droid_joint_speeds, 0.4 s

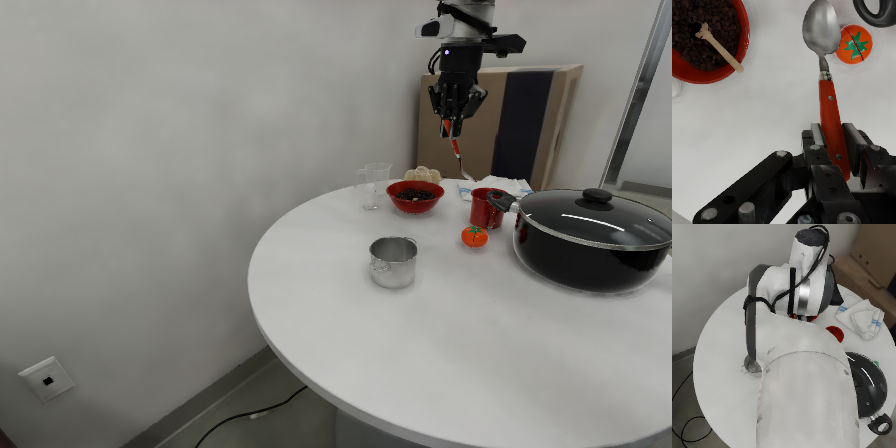R joints 3 30 -12 -87 8 118 -107, 698 -77 257, 3 2 -100, -99 -10 -3, 16. Camera 161 398 412, 83 -32 -46, -39 -92 -6

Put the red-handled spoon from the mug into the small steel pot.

[0.43, 0.02, 0.00, -0.04, -0.04, 0.03, 1.21, 1.00]
